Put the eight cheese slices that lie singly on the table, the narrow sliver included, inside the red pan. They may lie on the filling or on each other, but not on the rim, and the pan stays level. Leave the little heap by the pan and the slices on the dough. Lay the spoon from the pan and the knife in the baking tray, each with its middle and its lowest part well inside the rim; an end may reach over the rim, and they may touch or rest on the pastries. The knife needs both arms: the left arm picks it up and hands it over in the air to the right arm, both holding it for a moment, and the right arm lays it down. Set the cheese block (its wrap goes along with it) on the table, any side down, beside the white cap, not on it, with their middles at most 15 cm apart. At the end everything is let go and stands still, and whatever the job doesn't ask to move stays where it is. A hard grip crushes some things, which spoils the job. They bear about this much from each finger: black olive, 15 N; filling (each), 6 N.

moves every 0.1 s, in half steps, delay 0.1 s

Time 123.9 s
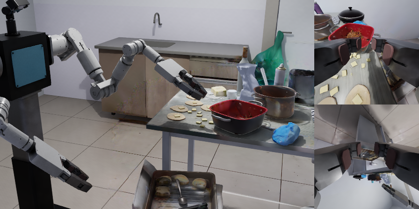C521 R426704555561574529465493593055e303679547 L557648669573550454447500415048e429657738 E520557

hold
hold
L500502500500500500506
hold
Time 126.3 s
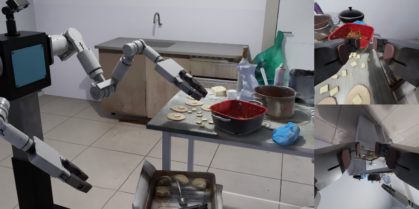C521 R426704555561574529465493593057e303679547 L557648669573550454447500415053e429657738 E520557

hold
L500500500500500500505
L500500500500500500505
hold
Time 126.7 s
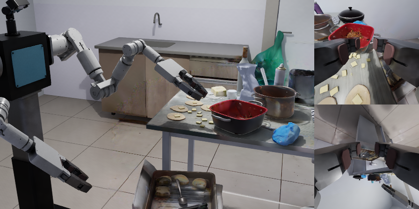C521 R426704555561574529465493593055e303679547 L557648669573550454447500415050e429657738 E520557

R500502500500500500505
L500502502500500500508
hold
R500500500500500500507
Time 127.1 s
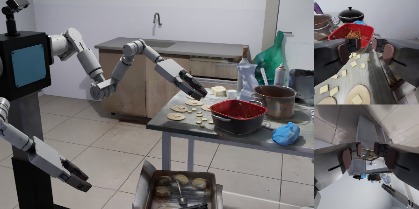C521 R426704555561574529465493593055e303679547 L557648669573550454447500415046e429657738 E520557

L500500500500500500509
hold
R500502500500500500506
L500500500500500500507
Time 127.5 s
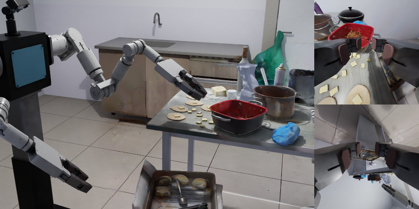C521 R426704555561574529465493593058e303679547 L557648669573550454447500415049e429657738 E520557

hold
R500500500500500500505 L511506511500498498500
L520510523500496498506
L539526550498492494507
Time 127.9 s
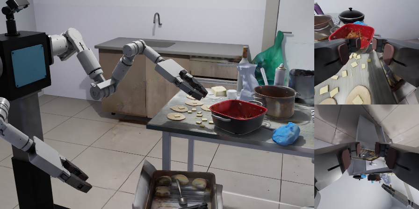C521 R426704555561574529465493593055e303679547 L559648670574549454447500415051e428658739 E520557

L559534570497488490500
L568548588497484490506
L572546593497484490508
L575550595497484490500
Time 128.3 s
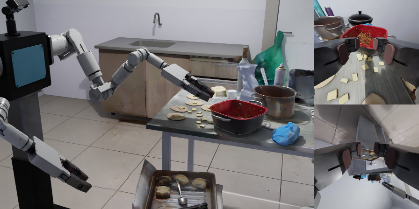C521 R425704555561574529465493593054e303679547 L571654685581542460455501411053e424663745 E520557

L574546595497484488505
L574552593497484488512
L574554591497484490500
R500502500500500500505 L560572554497484490500
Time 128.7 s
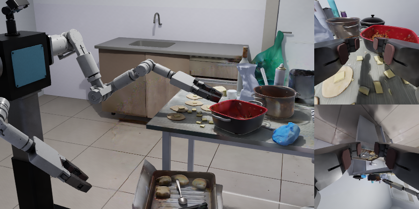C521 R426704555561574529465493593056e303679547 L587663704589533469466503406053e419668750 E520557

L547588519495484488508
L523580488496490494500
R500500500500500500506 L507554482500494498500
L501524486500498498506
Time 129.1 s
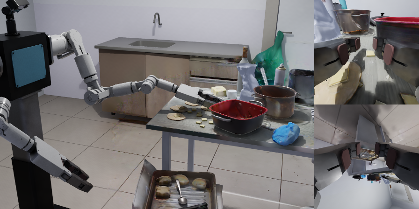C521 R426704556561574529464493593058e304679547 L596678711594527478476503403054e414670745 E520557

L500508492e498502502
R500500500500500500506 L500502500
L500500500
L500500500500500500507
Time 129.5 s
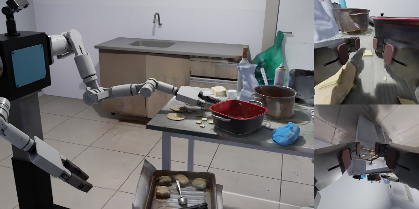C521 R426704556561574529465493593055e303679547 L596679709594526478476503403056e413670743 E520557

R500502500500500500506
hold
L500500500500500500508
R500500500500500500505
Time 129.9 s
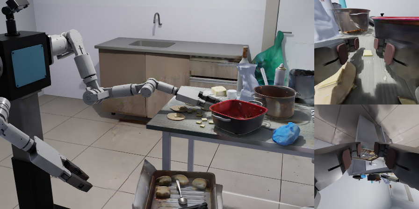C521 R426704556561574529465493593055e303679547 L596679709594526478476503403059e413670743 E520557

hold
L500502500500500500507
hold
hold
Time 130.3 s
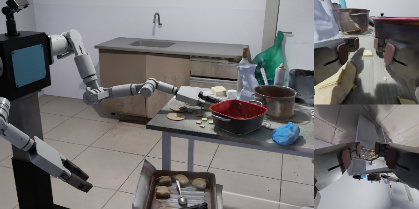C521 R426704556561574529465493593058e303679547 L596679709594526478476503403056e413670743 E520557

L500500500500500500505
L500500500500500500506
hold
hold
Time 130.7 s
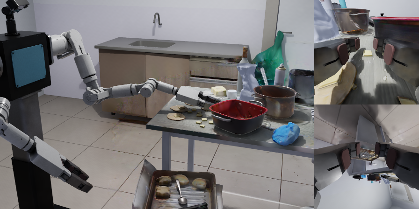C521 R426704556561574529465493593058e303679547 L596679709594526478476503403053e413670743 E520557

L500500500500500500508
R500500500500500500505
hold
L500500500500500500508
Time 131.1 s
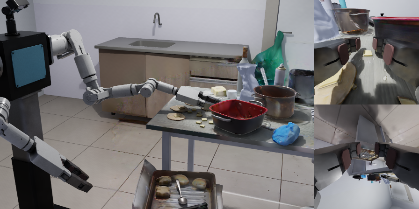C521 R426704556561574529465493593054e303679547 L596679709594526478476503403054e413670743 E520557

R500502502500500500507
hold
L500500500500500500505
R500500500500500500506
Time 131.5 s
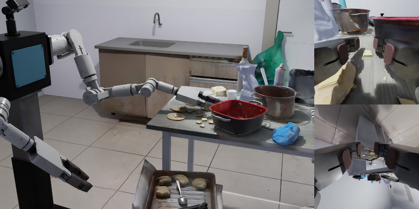C521 R426704556561574529465493593056e303679547 L596679709594526478476503403058e413670743 E520557

hold
hold
R500502500500500500505 L500502500500500500507
hold
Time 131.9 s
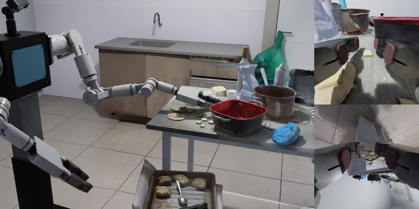C521 R426704556561574529465493593058e303679547 L596679709594526478476503403058e413670743 E520557

hold
L500500500500500500508
hold
hold
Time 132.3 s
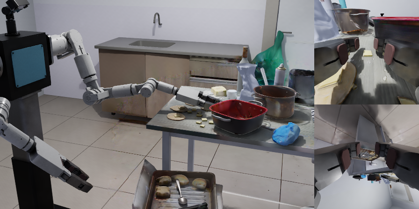C521 R426704556561574529465493593056e303679547 L596679709594526478476503403054e413670743 E520557

L500500500500500500508
hold
hold
L500502500500500500505
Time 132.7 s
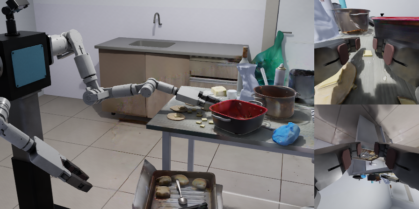C521 R426704556561574529465493593055e303679547 L596679709594526478476503403054e413670743 E520557

hold
hold
hold
L500500500500500500507
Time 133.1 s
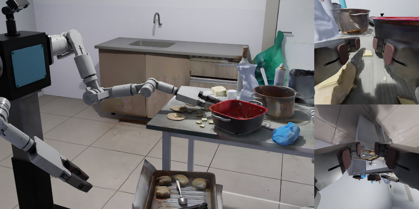C521 R426704556561574529465493593057e303679547 L596679709594526478476503403056e413670743 E520557

hold
hold
R500500500500500500505 L500502500500500500509
hold
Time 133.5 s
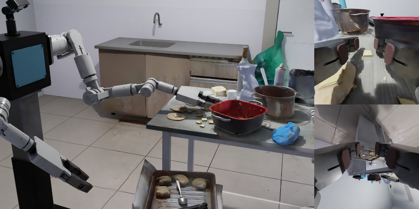C521 R426704556561574529465493593058e303679547 L596679709594526478476503403059e413670743 E520557

hold
R500500500500500500506 L500500500500500500506
hold
hold
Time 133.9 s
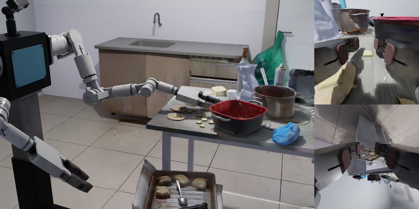C521 R426704556561574529465493593055e303679547 L596679709594526478476503403056e413670743 E520557

R500500500500500500505
L500500500500500500507
hold
hold
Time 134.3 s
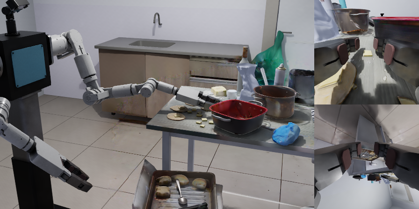C521 R426704556561574529465493593054e303679547 L596679709594526478476503403053e413670743 E520557

L500500500500500500509
hold
hold
L500502500500500500507
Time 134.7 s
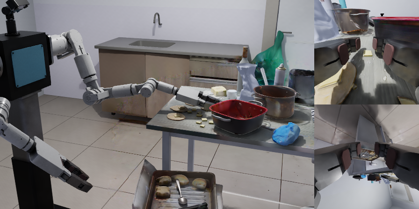C521 R426704556561574529465493593057e303679547 L596679709594526478476503403054e413670743 E520557

hold
hold
R500502500500500500505 L500500500500500500505
L500500500500500500505
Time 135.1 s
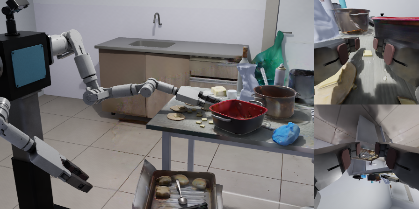C521 R426704556561574529465493593056e303679547 L596679709594526478476503403057e413670743 E520557

hold
R500500500500500500505
L500500500500500500508
hold
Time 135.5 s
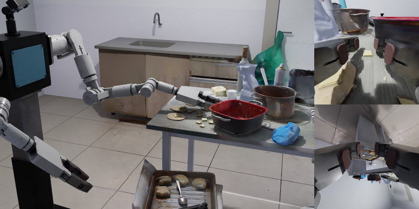C521 R426704556561574529465493593055e303679547 L596679709594526478476503403058e413670743 E520557

R500500500500500500505
L500502500500500500509
hold
R500502500500500500506
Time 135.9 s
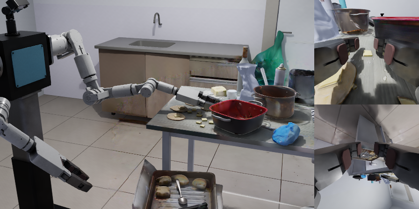C521 R426704556561574529465493593055e303679547 L596679709594526478476503403055e413670743 E520557

L500500500500500500507
hold
R500500500500500500505
L500500500500500500505
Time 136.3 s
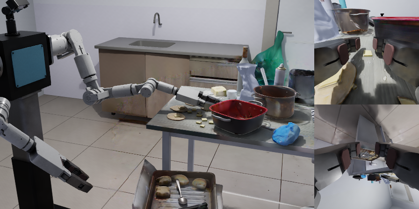C521 R426704556561574529465493593058e303679547 L596679709594526478476503403054e413670743 E520557

hold
R500502500500500500505
hold
L500502500500500500507
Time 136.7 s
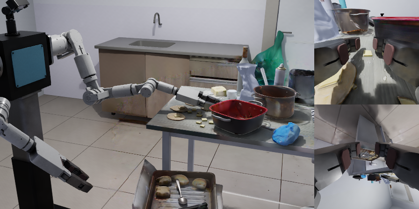C521 R426704556561574529465493593056e303679547 L596679709594526478476503403056e413670743 E520557

hold
hold
L500500500500500500508
hold
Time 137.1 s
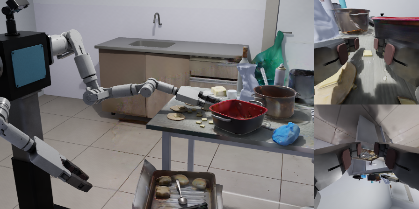C521 R426704556561574529465493593055e303679547 L596679709594526478476503403058e413670743 E520557

L498506500500498500500
L496512498500494500506
L494516496500494500500
L494516494500494502500e489500479
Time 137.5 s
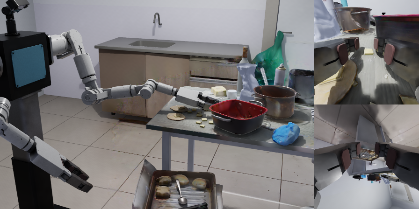C521 R426704556561574529465493593058e304679547 L595681709595526480479504402055e411670740 E520557

L498516496
L498516498500500500506
L498516500
L500512500
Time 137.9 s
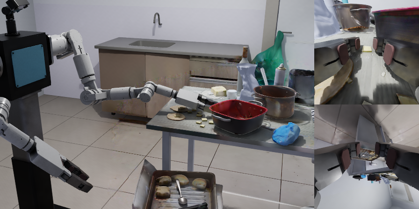C521 R426704556561574529465493593057e304679547 L595683708595526482481503402051e410670737 E520557

L500512500500500500508
R500500500500500500505 L500510500e501506518
L500508500e501506518
L500506500502500500507
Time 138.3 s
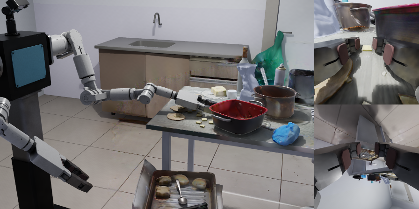C521 R426704556561574529465493593054e304679547 L595684708595525482481503402053e410671739 E520557

R500500500500500500506
hold
hold
R500500500500500500505
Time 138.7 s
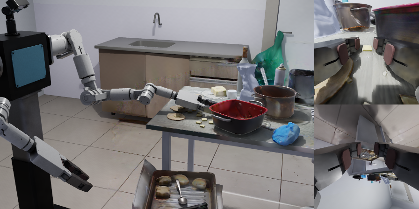C521 R426704556561574529465493593056e304679547 L595684708595525482481503402054e410671739 E520557

hold
hold
R500502500500500500506
hold
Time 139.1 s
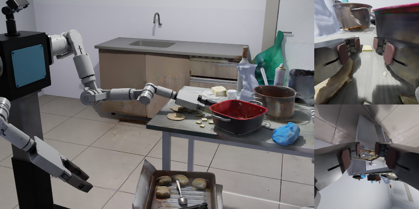C521 R426704556561574529465493593058e304679547 L595684708595525482481503402054e410671739 E520557

hold
R500500500500500500505
hold
hold
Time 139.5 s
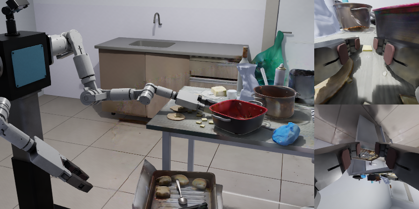C521 R426704556561574529465493593055e304679547 L595684709595525482481503402054e410671739 E520557

hold
hold
hold
hold
